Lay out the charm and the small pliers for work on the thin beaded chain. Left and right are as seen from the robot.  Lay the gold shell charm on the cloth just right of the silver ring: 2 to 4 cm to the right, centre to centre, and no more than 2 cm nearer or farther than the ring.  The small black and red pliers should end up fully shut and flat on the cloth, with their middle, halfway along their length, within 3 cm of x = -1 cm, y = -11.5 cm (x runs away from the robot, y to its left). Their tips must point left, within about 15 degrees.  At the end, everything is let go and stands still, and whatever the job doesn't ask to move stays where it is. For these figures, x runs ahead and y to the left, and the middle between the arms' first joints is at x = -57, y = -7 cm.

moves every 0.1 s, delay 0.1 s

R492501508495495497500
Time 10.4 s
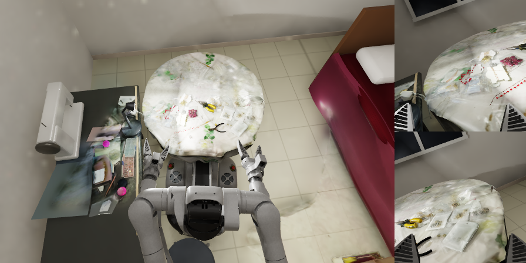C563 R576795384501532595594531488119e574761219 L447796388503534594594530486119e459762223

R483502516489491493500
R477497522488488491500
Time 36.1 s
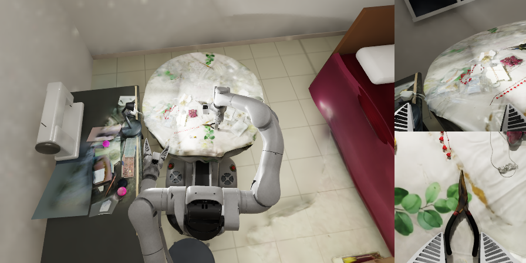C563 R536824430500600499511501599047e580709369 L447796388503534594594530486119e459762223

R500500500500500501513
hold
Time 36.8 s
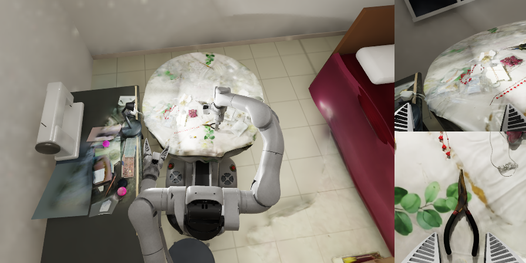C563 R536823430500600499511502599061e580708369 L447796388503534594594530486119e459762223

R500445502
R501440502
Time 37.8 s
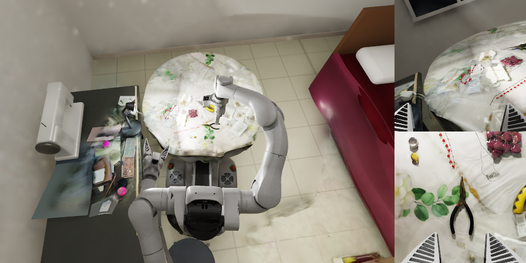C563 R535803430499600498510502599061e581697366 L447796388503534594594530486119e459762223

hold
hold
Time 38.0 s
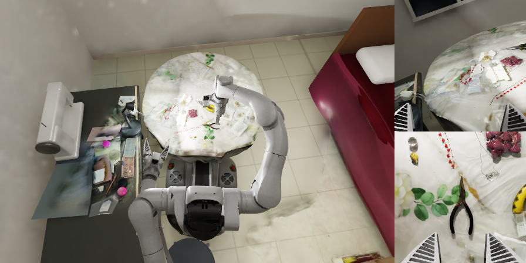C563 R535803430499600499511501599061e581697366 L447796388503534594594530486119e459762223

hold
hold
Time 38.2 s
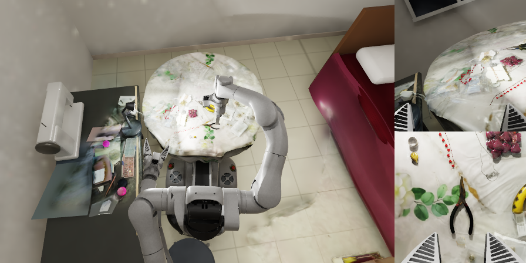C563 R536803430499600499510502599061e581697366 L447796388503534594594530486119e459762223

hold
hold
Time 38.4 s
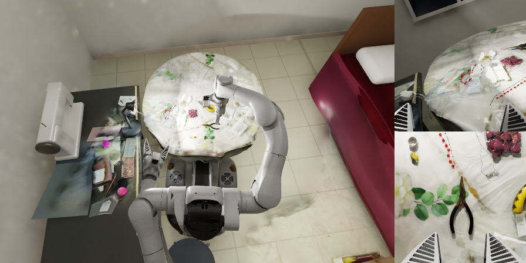C563 R536803430499600499510502599061e581697366 L447796388503534594594530486119e459762223

hold
hold
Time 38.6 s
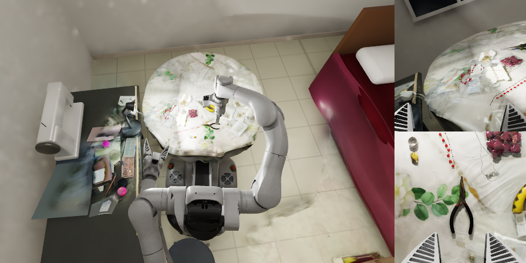C563 R536803430499600499510502599061e581697366 L447796388503534594594530486119e459762223

hold
hold
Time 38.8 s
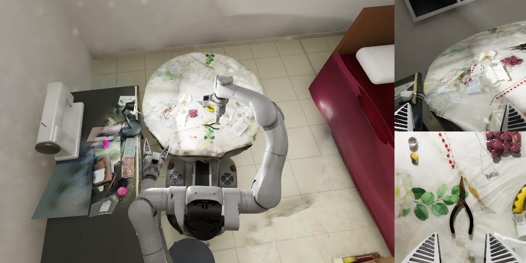C563 R536803430499600499511501599061e581697366 L447796388503534594594530486119e459762223

done
